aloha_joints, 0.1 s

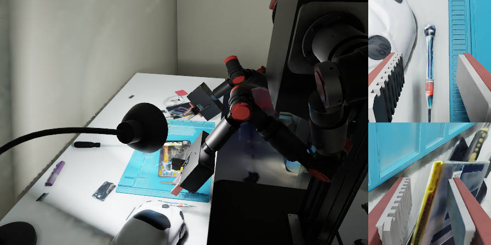R joints 106 -91 -130 -103 -25 89 -40, 371 -189 24, 67 -18 -72, 70 -19 69, 23. L joints -66 -117 132 -141 50 98 -2, 324 294 78, 51 3 -86, 4 -100 -1, 33. Camera 214 792 608, 15 -83 -53, -98 -18 0
[-1.158, -2.044, 2.312, -2.469, 0.876, 1.719, -0.041, 0.47, 1.854, -1.582, -2.261, -1.794, -0.439, 1.545, -0.692, 0.33]

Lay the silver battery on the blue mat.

[-1.150, -2.039, 2.309, -2.470, 0.870, 1.711, -0.041, 0.45, 1.853, -1.580, -2.261, -1.793, -0.439, 1.542, -0.691, 0.21]
